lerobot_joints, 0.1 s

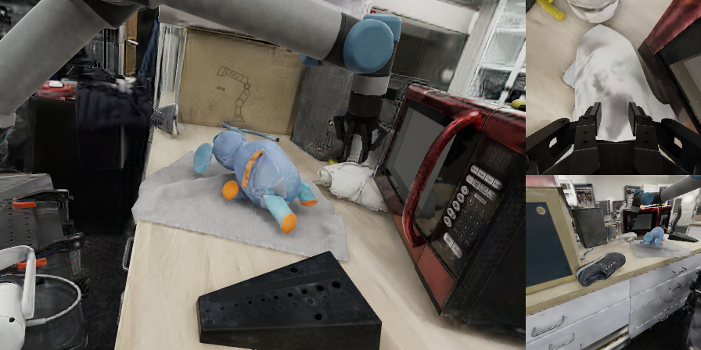R joints -186 -48 56 -108 -81 -41, 829 86 109, 20 14 -97, 58 -81 0, 32. Camera 379 -552 297, 31 88 -36, 95 -26 18
{"j1.pos": -186.1, "j2.pos": -48.5, "j3.pos": 55.6, "j4.pos": -107.8, "j5.pos": -80.8, "j6.pos": -40.7, "grip.pos": 38}

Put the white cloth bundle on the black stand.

{"j1.pos": -186.0, "j2.pos": -48.1, "j3.pos": 56.5, "j4.pos": -109.0, "j5.pos": -80.8, "j6.pos": -40.6, "grip.pos": 0}
